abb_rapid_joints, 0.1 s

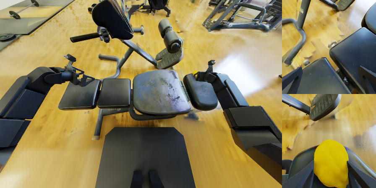R joints -19 35 7 -72 -36 3 40, 653 -427 13, 76 0 -65, -1 -100 -1, 55. L joints 10 -52 -5 92 56 -28 -50, 560 361 110, 62 -41 -67, -55 -84 0, 99. Torso joints 240. Base. Camera 217 27 479, 50 0 -87, 0 -100 0
T_ROB_R: MoveAbsJ [-18.6,34.7,7.3,-72.3,-35.7,3.5,40.4], vmax, fine, tool0;
T_ROB_R: g_MoveTo 55.0;
T_ROB_L: MoveAbsJ [9.8,-51.7,-5.1,92.3,56.3,-28.1,-50.3], vmax, fine, tool0;
T_ROB_L: g_MoveTo 99.1;
Set_torso [240.0];
Set_base [0.0,0.0,0.0];

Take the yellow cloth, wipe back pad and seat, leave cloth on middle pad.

T_ROB_R: MoveAbsJ [-13.2,35.7,5.2,-78.5,-36.6,2.2,40.8], vmax, fine, tool0;
T_ROB_R: g_MoveTo 50.6;
T_ROB_L: g_MoveTo 99.6;
